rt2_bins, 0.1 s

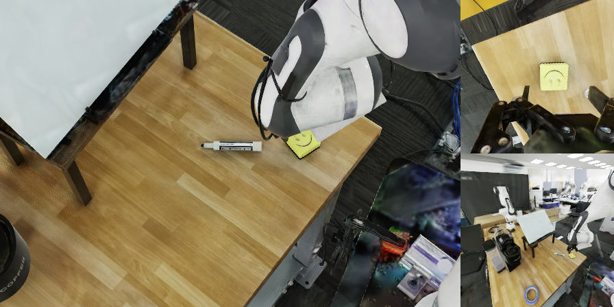R 357 -270 65, 0 0 -100, 51 86 0, 88. Camera 204 352 1173, 20 -41 -89, -90 -44 0

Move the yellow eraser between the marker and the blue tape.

0 127 128 119 128 128 130 0
